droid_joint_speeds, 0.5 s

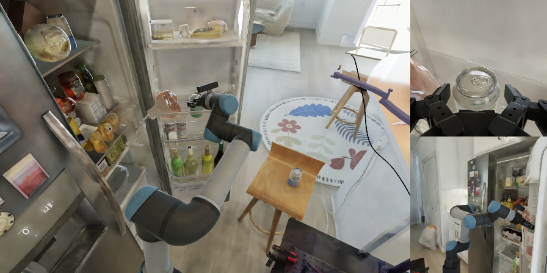R joints -229 -79 76 -132 -39 -37, 674 -273 1175, 88 18 -44, 20 -98 0, 80. Camera -199 1 1797, 68 -25 -69, -34 -94 0

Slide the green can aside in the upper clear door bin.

[0.00, 0.00, 0.00, 0.01, 0.00, 0.00, 0.53]
